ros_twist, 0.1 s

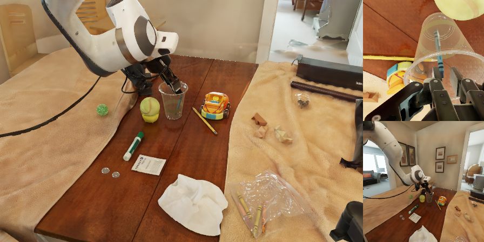R 713 17 95, 41 -23 -88, 50 87 0, 19. Camera -34 -444 595, 70 41 -58, 51 -86 0

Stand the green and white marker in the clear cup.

twist: {linear: {x: -0.027, y: 0.010, z: 0.102}, angular: {x: 0.00, y: 0.03, z: 0.03}}
gripper: {position: 0.019}
